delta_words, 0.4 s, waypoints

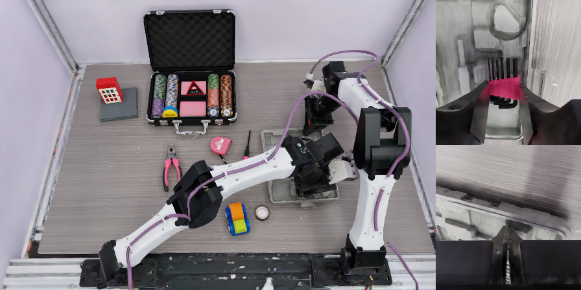R 257 937 581, -34 93 15, 94 32 12, 0. L 233 921 379, 44 90 5, 8 1 -100, 35. Camera 971, -2 87 49, 100 2 0

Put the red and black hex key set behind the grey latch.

R right 4 down 6 tipright 1 L right 10 up 16 near 6 tipnear 1 cw 2 tipright 3 close 12
